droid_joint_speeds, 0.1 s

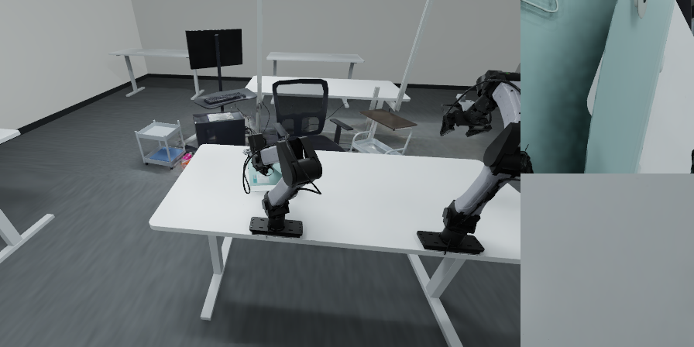R joints -12 77 98 -84 -7 -13, 277 -348 316, 48 2 -88, 3 -100 0, 94. L joints 29 56 23 -5 32 -40, 289 363 128, 84 -16 -53, 37 -54 75, 60. Camera -690 295 715, 83 9 -55, 11 -99 0

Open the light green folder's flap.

[0.00, 0.00, 0.00, 0.00, 0.00, 0.00, 0.00, 0.05, 1.15, -0.39, 2.01, 0.43, -0.52, 0.36]
